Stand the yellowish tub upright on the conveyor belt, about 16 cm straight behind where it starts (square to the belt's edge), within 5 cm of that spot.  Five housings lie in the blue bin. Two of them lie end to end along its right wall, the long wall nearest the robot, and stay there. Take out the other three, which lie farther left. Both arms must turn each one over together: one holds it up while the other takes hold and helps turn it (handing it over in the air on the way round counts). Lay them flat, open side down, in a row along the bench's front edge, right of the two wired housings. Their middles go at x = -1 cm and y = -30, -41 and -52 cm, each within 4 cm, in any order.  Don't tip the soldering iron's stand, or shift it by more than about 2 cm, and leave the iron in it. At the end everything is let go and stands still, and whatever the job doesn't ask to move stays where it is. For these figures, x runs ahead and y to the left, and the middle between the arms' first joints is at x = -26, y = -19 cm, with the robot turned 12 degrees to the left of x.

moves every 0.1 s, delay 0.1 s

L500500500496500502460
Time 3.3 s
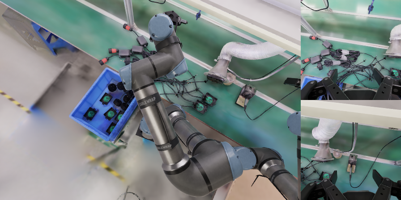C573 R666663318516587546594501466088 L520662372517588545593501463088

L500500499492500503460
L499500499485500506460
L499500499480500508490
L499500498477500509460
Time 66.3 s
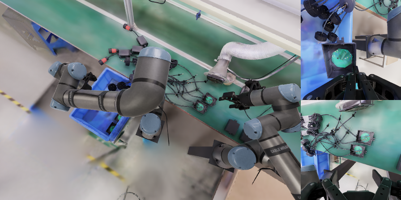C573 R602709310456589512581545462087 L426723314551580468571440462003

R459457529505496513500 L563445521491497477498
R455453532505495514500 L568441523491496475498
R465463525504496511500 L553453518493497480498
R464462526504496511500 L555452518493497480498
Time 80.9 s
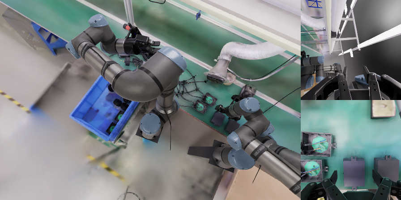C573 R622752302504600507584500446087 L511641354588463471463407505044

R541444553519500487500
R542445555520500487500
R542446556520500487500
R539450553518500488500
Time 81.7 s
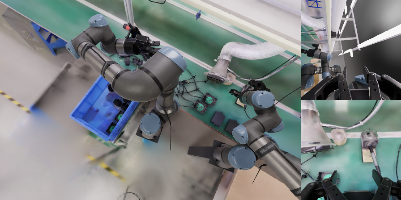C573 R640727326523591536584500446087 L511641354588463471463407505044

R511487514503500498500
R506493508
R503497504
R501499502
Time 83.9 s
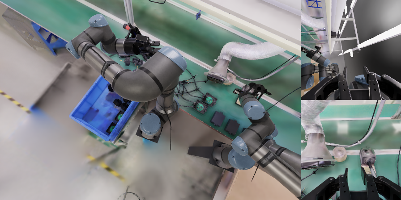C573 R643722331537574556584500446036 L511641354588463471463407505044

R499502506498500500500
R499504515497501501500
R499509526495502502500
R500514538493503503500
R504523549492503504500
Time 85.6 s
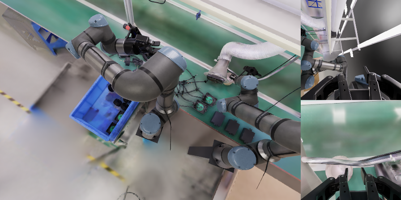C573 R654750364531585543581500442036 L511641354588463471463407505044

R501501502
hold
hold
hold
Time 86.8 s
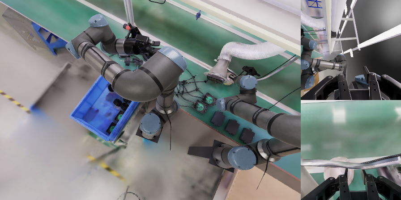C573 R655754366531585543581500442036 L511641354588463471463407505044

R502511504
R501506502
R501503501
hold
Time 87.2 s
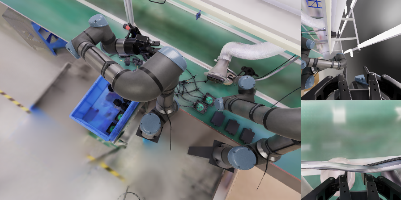C573 R656758368531585543581500442036 L511641354588463471463407505044

hold
hold
hold
hold
R500499500500500500464
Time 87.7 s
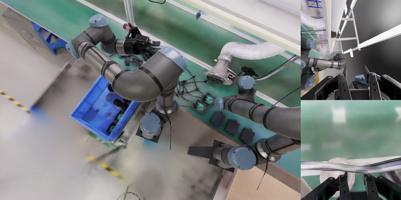C573 R656758368531585543581500442036 L511641354588463471463407505044

R500499500500500500464
R500499500500500500464
hold
R501498497499499499476
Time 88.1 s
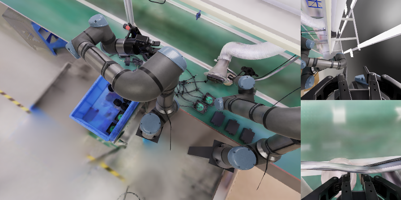C573 R656758368531585543581500442019 L511641354588463471463407505044

R502497495499499499486
R504496490499499499486
R506495485500499500486
R508494482
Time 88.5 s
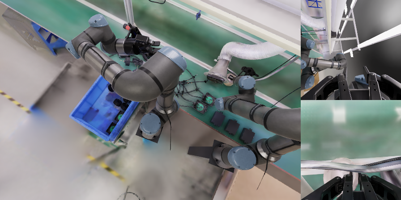C573 R656758367531585543582499442014 L511641354588463471463407505044

R509493480
R508494482
R507492482
R506491481501499500490
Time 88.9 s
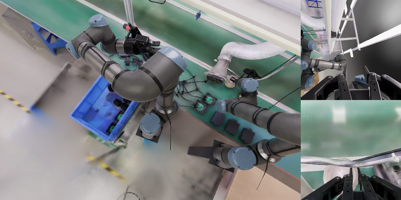C573 R658756362531585543582500443014 L511641354588463471463407505044

R506491483
R505483476503496499490
R505474470505494499490
R501464467507491498490
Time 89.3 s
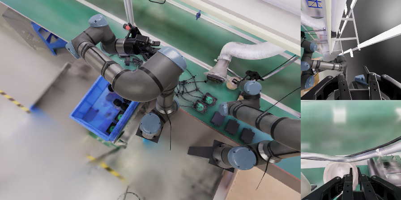C573 R660753358530585544583500444014 L511641354588463471463407505044

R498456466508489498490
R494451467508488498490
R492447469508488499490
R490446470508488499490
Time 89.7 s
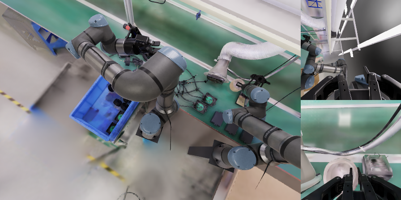C573 R660743350527581552587502451014 L511641354588463471463407505044

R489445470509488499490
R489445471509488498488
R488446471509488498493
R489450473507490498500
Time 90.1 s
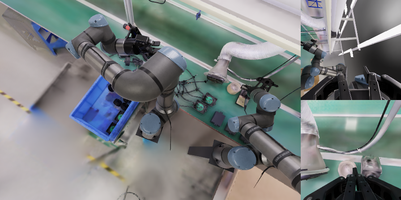C573 R657730343522577560591505460000 L511641354588463471463407505044

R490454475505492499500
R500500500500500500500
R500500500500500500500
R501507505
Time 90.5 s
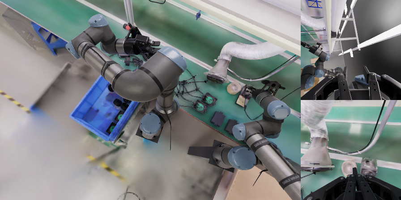C573 R655720338519574564594505466000 L511641354588463471463407505044

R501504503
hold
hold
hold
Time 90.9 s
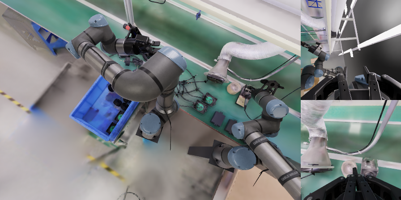C573 R656722339520574564594505465000 L511641354588463471463407505044

hold
R500501500500497499532
R500501500501495499532
R500501500501489498532
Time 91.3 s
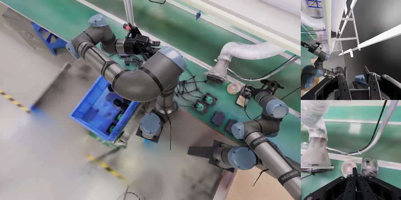C573 R656722339520574564594505466000 L511641354588463471463407505044

R499500500502485498532
R499500500503482497520
R499500500503481497505
R499500500502486498500
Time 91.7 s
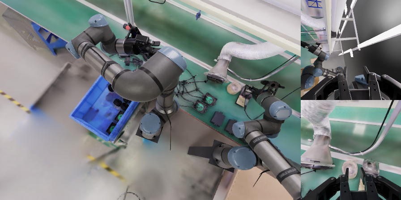C573 R656722339515573567596504474032 L511641354588463471463407505044

R499500500502490498500
R499500500501494499500
hold
hold
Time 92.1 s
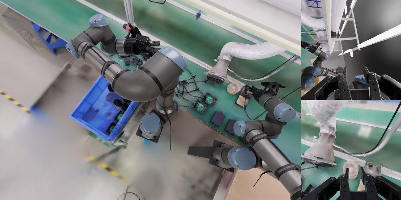C573 R655722339508571570599503486032 L511641354588463471463407505044

hold
R499502501
R497508505500499500500
R494517511500497500500
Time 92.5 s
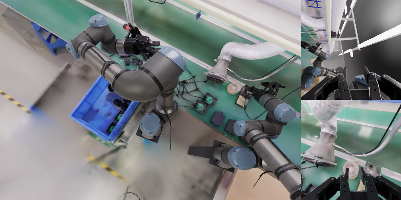C573 R655722339507571570599502487032 L511641354588463471463407505044

R490528517500495499500
R487538521501493499500
R484547522501492499500
R482552521501491499500
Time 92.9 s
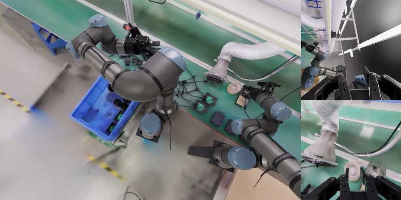C573 R653728343505571570600502491032 L511641354588463471463407505044

R481555517501490498500
R482554512501490498500
R483550508501491498500
R486543504501492499500
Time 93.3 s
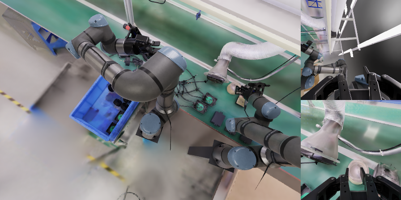C573 R649740347500570571600501499032 L511641354588463471463407505044

R489532501501494499500
R493521500501496500500
R496512500
R497506500
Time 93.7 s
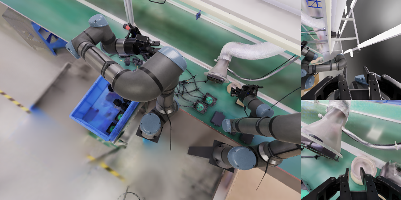C573 R646749348497570572600500504032 L511641354588463471463407505044

R499503500
hold
hold
hold
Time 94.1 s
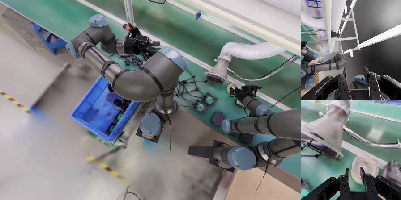C573 R646750348496569572600500505032 L511641354588463471463407505044

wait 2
R500507508
R499522522
R499529529
R499526526
R500519518
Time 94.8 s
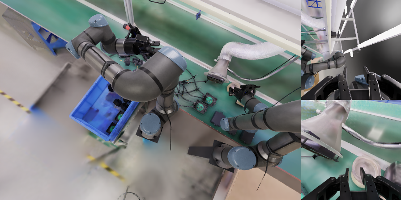C573 R646754352496570572600500505032 L511641354588463471463407505044

R500511510
R500505505
R500502503
hold
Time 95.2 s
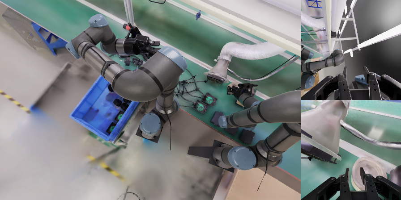C573 R646757355496570572600500505032 L511641354588463471463407505044

hold
hold
hold
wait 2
R500500499500501500468
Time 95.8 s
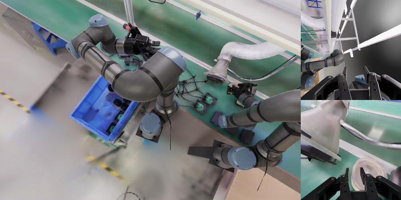C573 R646758355496570572600500505032 L511641354588463471463407505044

R500500499500501500468
R500500499500500500468
hold
R499500500499499499480
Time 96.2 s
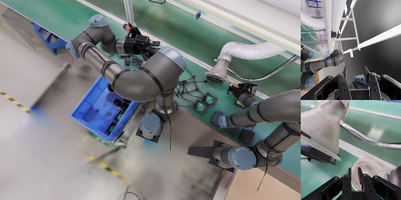C573 R646757355497569572600500504021 L511641354588463471463407505044

R499500500499499499482
R500501500499499499482
R500501500500500500482
hold
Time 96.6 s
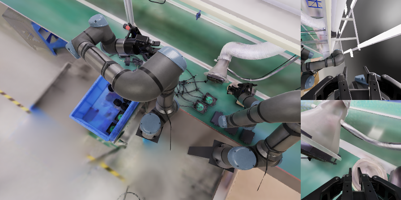C573 R646757355497570572600500505018 L511641354588463471463407505044

R499495498
R498489497
R495478493
R493468490502499500490
R491457487506496500490
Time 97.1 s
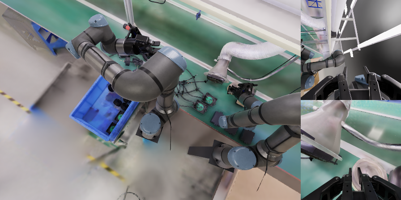C573 R645755354497570572600500505018 L511641354588463471463407505044

R490449485510493501490
R491444490513491501490
R493440496515489501490
R500442510517488501490
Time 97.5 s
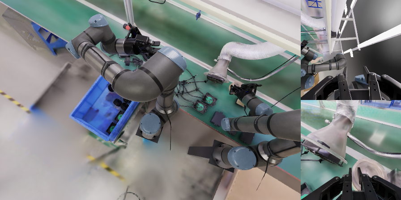C573 R643744351493565576600500510018 L511641354588463471463407505044

R507444521518487501490
R516447528519487501490
R524450531519487501490
R530457527516489501490
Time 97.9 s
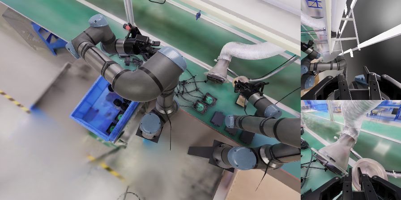C573 R644731355484554583598499520018 L511641354588463471463407505044

R532462523512491501490
R526473515508494501490
R518483509505496500490
R511491505503498500490
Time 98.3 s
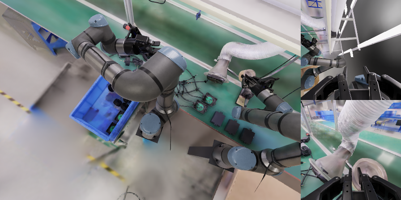C573 R650722361476544587596497528018 L511641354588463471463407505044

R506496503
R503498502
hold
hold
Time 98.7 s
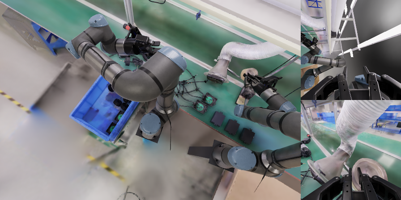C573 R652720362475542587596497529018 L511641354588463471463407505044

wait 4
R502507509497501500490
R509526534492504500490
R517554565484507500490
R523582593477510499490
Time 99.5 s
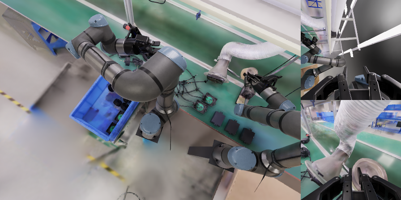C573 R653722365476544587596497528018 L511641354588463471463407505044

R519572580480508499490
R518585586478509497490
R515587580479508496490
R512578568481507496490
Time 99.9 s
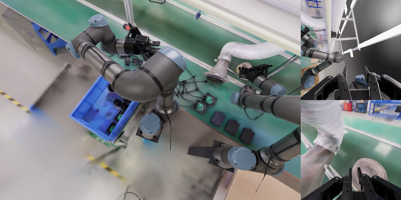C573 R658740385483559579598500521018 L511641354588463471463407505044

R508558548486505497490
R504537529491503498490
R502520515495502499490
R501510507
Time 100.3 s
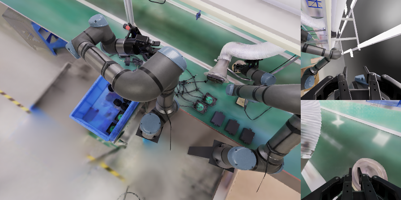C573 R660755398488569572599500516018 L511641354588463471463407505044

R500505503
R500503501
hold
hold
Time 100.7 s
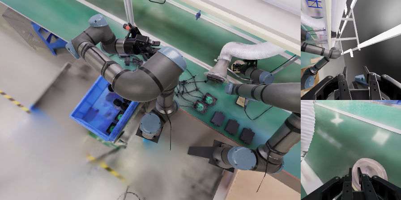C573 R661757400489570571599500515018 L511641354588463471463407505044

R500498499
R500498499
R500498499
R500498499
R500498499
R500498500
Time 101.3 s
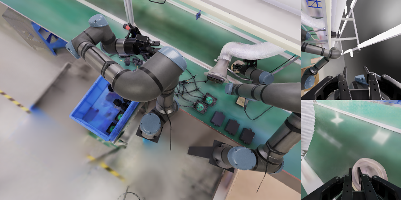C573 R660757400489570570599500515018 L511641354588463471463407505044

hold
hold
hold
R500500500500500500514
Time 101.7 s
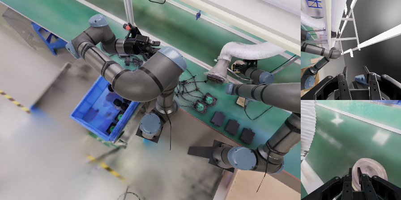C573 R660757400489570571599500515018 L511641354588463471463407505044

R500500500500500500515
R500500500500500500514
R500500500500500500514
R501497497500500500511
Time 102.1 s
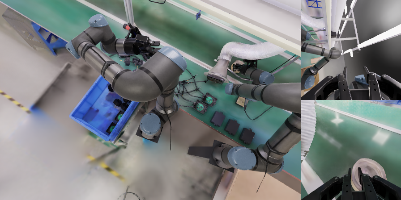C573 R660757400489570571599500515026 L511641354588463471463407505044

R501495495
R502490489
R502486484
R503482479
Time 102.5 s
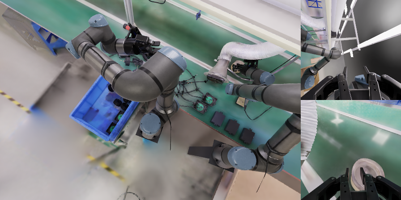C573 R661755399489570571599500515032 L511641354588463471463407505044

R503479476
R503479477
R503481479
R502487484
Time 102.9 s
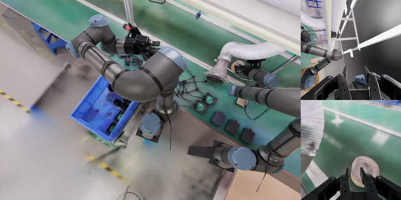C573 R661750394489569571599500515032 L511641354588463471463407505044

R502492490
R501496494
R500499497
R500500498
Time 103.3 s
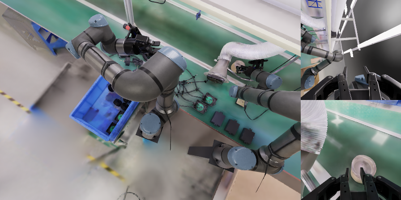C573 R662748391489569571599500515032 L511641354588463471463407505044

hold
hold
hold
hold
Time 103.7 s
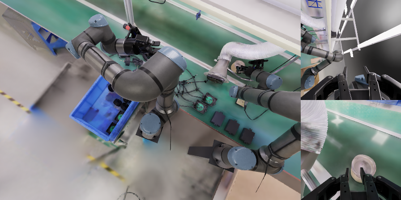C573 R662747391489570571599500515032 L511641354588463471463407505044

hold
hold
hold
hold
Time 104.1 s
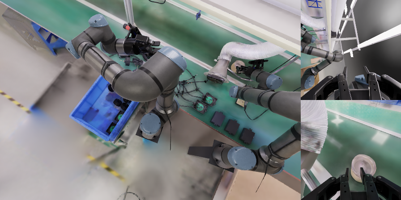C573 R662748390489570571599500515032 L511641354588463471463407505044

hold
hold
hold
hold
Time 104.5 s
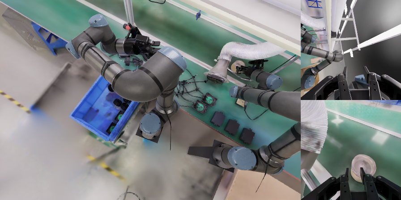C573 R662748390489570571599500515032 L511641354588463471463407505044

done
